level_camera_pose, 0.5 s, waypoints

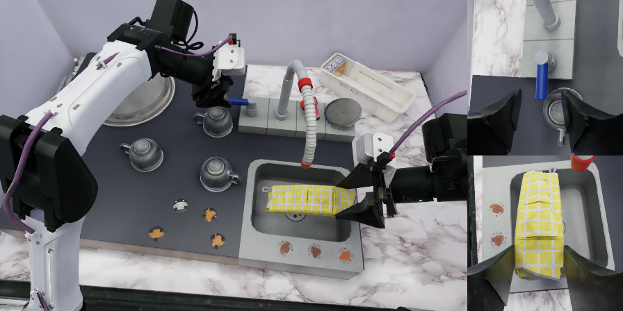R 204 521 224, -84 51 15, 19 1 98, 57. L -14 497 476, 81 57 13, -4 27 -96, 48. Camera 695, 0 85 52, 100 0 0
R551630306416551515519501598057 L497624369581557513496527404048

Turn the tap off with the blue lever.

R550632303414549516519502598016
